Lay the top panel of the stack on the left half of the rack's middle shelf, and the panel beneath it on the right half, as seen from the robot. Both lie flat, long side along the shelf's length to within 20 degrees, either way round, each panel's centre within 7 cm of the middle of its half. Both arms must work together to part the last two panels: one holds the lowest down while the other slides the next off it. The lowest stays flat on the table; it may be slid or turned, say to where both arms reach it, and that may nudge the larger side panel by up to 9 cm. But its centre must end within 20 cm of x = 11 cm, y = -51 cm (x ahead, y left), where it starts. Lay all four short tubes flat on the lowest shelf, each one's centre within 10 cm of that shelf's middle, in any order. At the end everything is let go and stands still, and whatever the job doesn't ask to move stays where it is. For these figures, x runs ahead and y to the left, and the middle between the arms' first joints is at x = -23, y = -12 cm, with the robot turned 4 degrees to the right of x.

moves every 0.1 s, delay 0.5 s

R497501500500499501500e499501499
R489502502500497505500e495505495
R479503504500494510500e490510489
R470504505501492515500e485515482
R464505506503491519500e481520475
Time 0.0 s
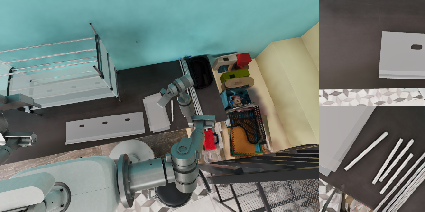C574 R512746335496597522565485574094e551731291 L299741316503600504598497519094e295721265

R461504508504491523500e478522468
R464503511506493526500e475523463
R473502515508497527500e473523457
R485503517509502526500e472521452
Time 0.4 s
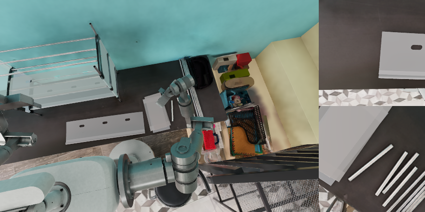C574 R503747337482595523560492579094e547735286 L299741316502600504598497519094e295721265

R501507519510507524500e472518448
R520515518511513522500e472515443
R540525514511518518500e472511440
R559536506509522513500e474507440
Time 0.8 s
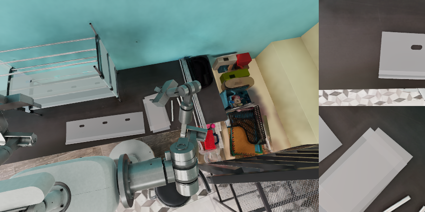C574 R490748341451583527553503585094e539743274 L299741316502600504598497519094e295721265

R573545495506526508500e476502442
R583553480504527504500e477498444
R587557466502527500500e479495448
R585556455499525496500e482493454
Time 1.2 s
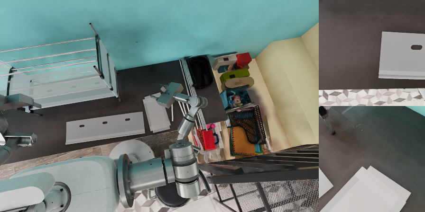C574 R494753350433557547561507579094e527750252 L299741316502600504598497519094e295721265

R576551449497522494500e485492461
R563541450496518495500e488492469
R546530458496513496500e491493477
R527516474498508497500e495496487
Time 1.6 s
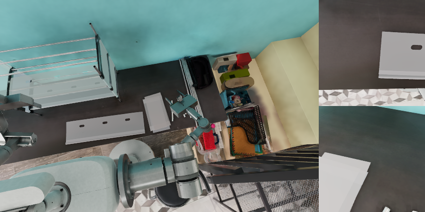C574 R526772346451545574585507552094e518750228 L299741316502600504598497519094e295721265

R509505490500503499500e497498495
hold
hold
R500499502
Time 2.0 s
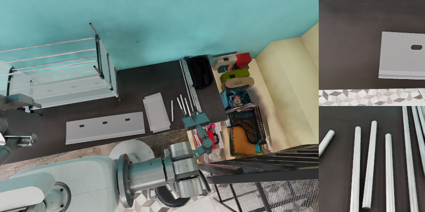C574 R555792326478552583597501525094e512748213 L299741316502600504598497519094e295721265

hold
hold
hold
R500505503500500500460
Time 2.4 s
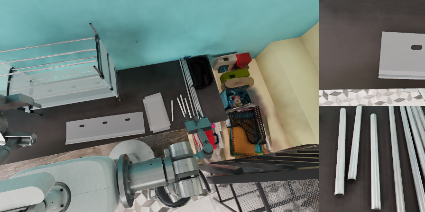C574 R560795322483553583598499520094e510747210 L299741316502600504598497519094e295721265

R500511505500500500460
R500513505500499500460
R500512506500499500476
R501513507500500500489
R500510506
R500510503500500500485e506501500
R500513502500500500485e507500499
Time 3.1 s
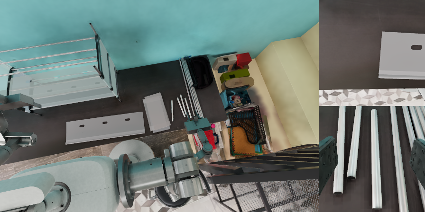C574 R560799323483553583598500521046e511747211 L299741316502600504598497519094e295721265

R500514502500499500493
R500513501
R500512501
R499511502
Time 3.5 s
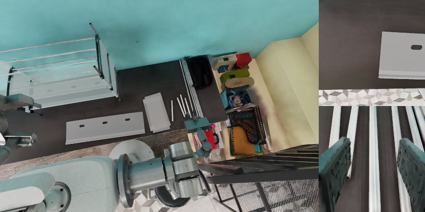C574 R561803325483553583598499520029e512748213 L299741316502600504598497519094e295721265

R499506502
R500503501
R500504500
R500503500500500500478
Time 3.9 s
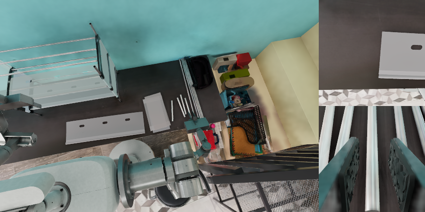C574 R561809325482553583598499521023e513748214 L299741316502600504598497519094e295721265

R500501500500500501478
R500500501500500500492
R500500500500500500492
R500500500500500500492
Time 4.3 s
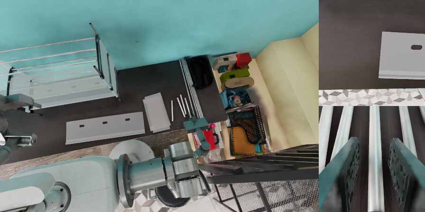C574 R560811325482553583598499522023e514748215 L299741316502600504598497519094e295721265

R500494500
R500488500
R500486500
R499486500
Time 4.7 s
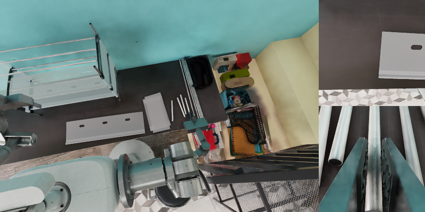C574 R560812325482553583598500522010e514748215 L299741316502600504598497519094e295721265

R499486500
R499487500
R500493500
Re503499495
Re503499496
